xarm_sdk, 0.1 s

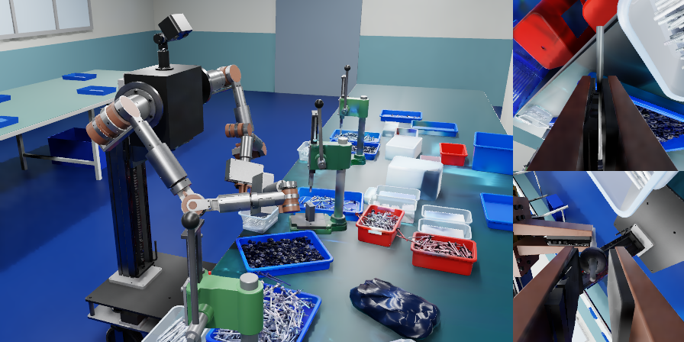R 340 -107 157, -69 52 -50, 15 -57 -81, 14. L 297 -61 138, 13 -57 -81, 71 63 -32, 2. Camera 941 -1677 885, -32 88 -34, 94 34 0
right.set_servo_cartesian([340.4, -106.8, 157.4, -121.7, 18.3, 41.8])
right.set_gripper_position(167)
left.set_servo_cartesian([296.7, -61.1, 137.7, -158.5, 29.1, 142.2])
left.set_gripper_position(29)

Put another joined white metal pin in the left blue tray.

right.set_servo_cartesian([342.8, -108.0, 158.9, -121.7, 18.3, 41.8])
right.set_gripper_position(344)
left.set_servo_cartesian([298.5, -62.8, 140.8, -157.9, 29.5, 143.2])
left.set_gripper_position(0)
